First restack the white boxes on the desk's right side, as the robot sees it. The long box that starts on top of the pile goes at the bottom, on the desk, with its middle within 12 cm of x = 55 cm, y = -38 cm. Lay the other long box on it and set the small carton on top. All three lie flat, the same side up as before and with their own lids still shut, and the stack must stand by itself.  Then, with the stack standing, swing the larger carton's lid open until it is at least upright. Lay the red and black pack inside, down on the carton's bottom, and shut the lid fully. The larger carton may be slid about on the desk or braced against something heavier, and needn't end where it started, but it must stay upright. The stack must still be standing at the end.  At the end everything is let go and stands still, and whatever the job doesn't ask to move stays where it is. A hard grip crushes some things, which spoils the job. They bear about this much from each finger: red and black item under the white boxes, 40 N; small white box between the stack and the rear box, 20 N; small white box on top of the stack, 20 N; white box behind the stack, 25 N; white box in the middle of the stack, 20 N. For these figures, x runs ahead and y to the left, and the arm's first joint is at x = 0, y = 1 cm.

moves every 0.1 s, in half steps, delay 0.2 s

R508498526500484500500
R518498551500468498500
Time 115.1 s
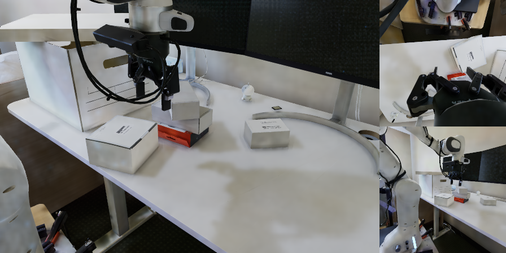C528 R482576414497600500429497571088e396495334

R529496575500454498500
R537492589500448498500
R544492594498446498500
R548492595498444498500
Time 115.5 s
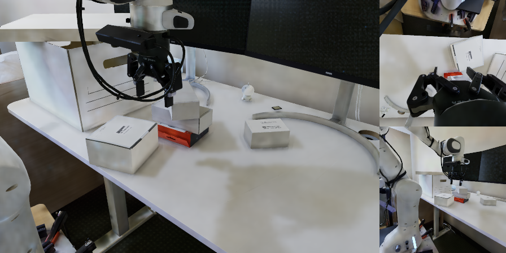C528 R482576420497600501420497560088e399494336

R548492595498444498500
R548490595498444498500
R550490595498444498500
R550490595498442498500
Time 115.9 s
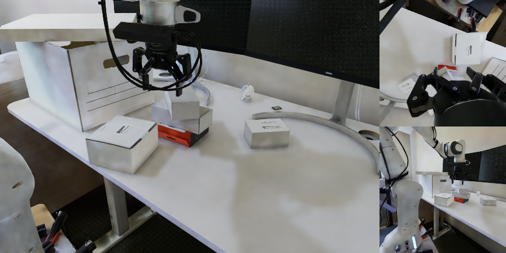C528 R486575432498600501407498537088e408491344

R549490589498446498500
R546490580498452498500
R542490569500460498500
R533490548500472498500
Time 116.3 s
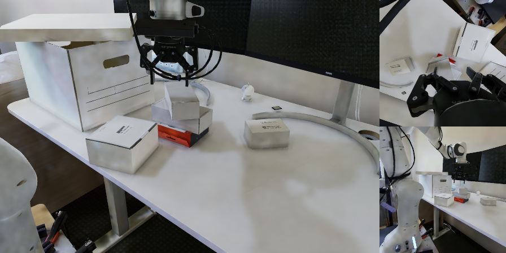C528 R490575445498600500401498511088e416490353

R528490539500476498500
R525490534500478498500
R523488532500478498500
R521490532500480498500
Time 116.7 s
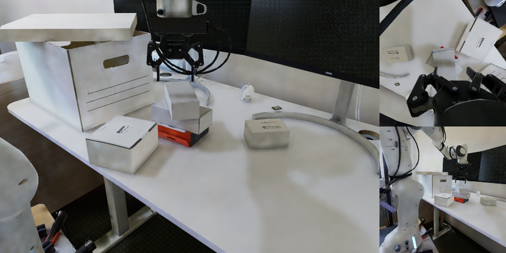C528 R494575452499600500400499497088e420490359

R522490530500482498500
R520492527498484498500
R520492525498484498500
R519492523498486498500
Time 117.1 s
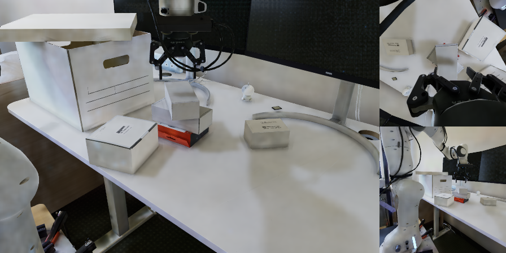C528 R495575455499600500401499489088e422491361

R518490517498488498500
R516490513498492498500
R513490508498494498500
R511490506
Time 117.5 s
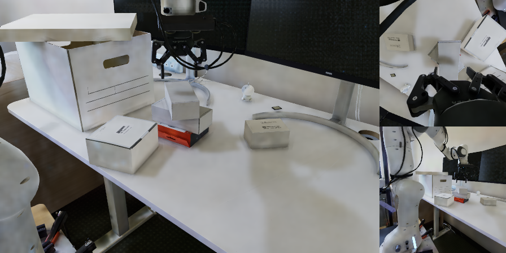C528 R496575458499600500401499484088e424491363

R510490504
R510492504
R508492503
R506496501
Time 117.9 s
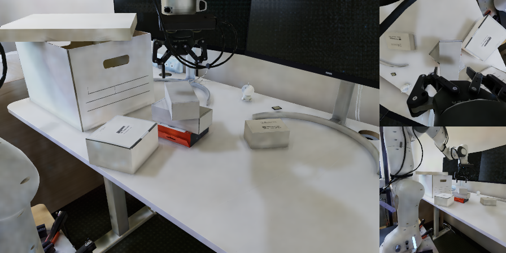C528 R497574458500600500401500483088e424491364

hold
hold
hold
hold
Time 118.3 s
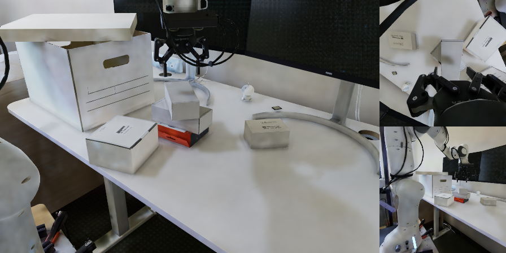C528 R498574459500600500402500482088e425491364

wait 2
R496518499
R496532499
R494544499
R496540499
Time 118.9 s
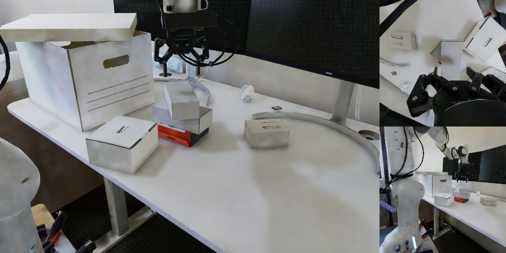C528 R498574459500600499402500482088e425491365

R498538502
R498534502
R498530502507502497500
R498530502507502497500
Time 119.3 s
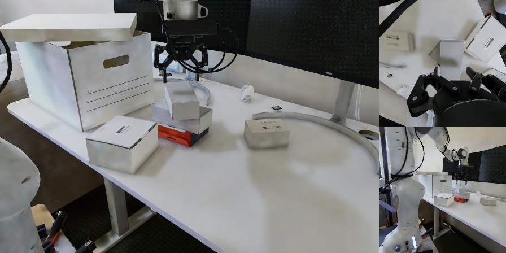C528 R497579458499600498402498482088e426492366

R498528502
R496528501
R496528501
R498524502
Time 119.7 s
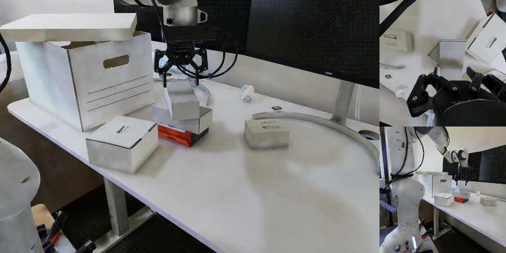C528 R497582458499600498402499482088e426492366

R497518504
R497514504
R497510504
R497510504
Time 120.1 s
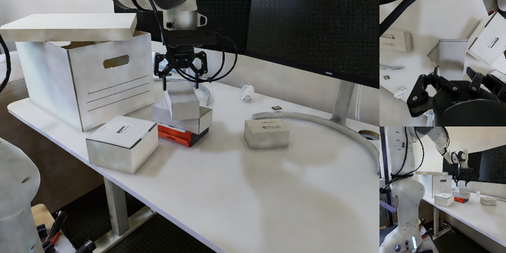C528 R497584458499600498402499482088e426492366

R497510504
R496508501
R494504499
R494498499
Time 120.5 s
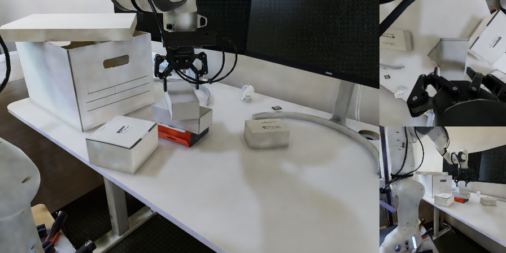C528 R497585459500600499402500482088e426492366

R494496499
R494494499
R496496499
hold
